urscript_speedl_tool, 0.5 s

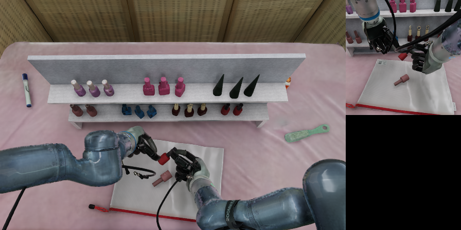R -3 725 169, -52 -7 85, 35 89 28, 10, tips -25 97 108, -47 113 131, -43 80 86, -55 81 70, -70 83 57. L -47 720 157, 77 58 -25, -28 67 68, 34, tips 6 92 120, 22 125 140, 25 80 89, 38 82 73, 54 83 61. Camera 857, 0 93 36, 100 0 0

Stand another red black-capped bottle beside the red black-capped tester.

speedl(in_tool([0.184, 0.066, -0.034, -0.02, 0.00, -0.78]), a=5) # right
rq_move(255) # right
set_thumb([0.000, 0.000, 0.000]) # right
set_index([0.000, 0.000, 0.000]) # right
set_middle([0.000, 0.000, 0.000]) # right
set_ring([0.000, 0.000, 0.000]) # right
set_little([0.000, 0.000, 0.000]) # right
speedl(in_tool([0.064, 0.035, -0.145, 0.00, 0.22, 0.56]), a=5) # left
rq_move(149) # left
set_thumb([0.000, 0.000, 0.000]) # left
set_index([0.000, 0.000, 0.000]) # left
set_middle([0.000, 0.000, 0.000]) # left
set_ring([0.000, 0.000, 0.000]) # left
set_little([0.000, 0.000, 0.000]) # left
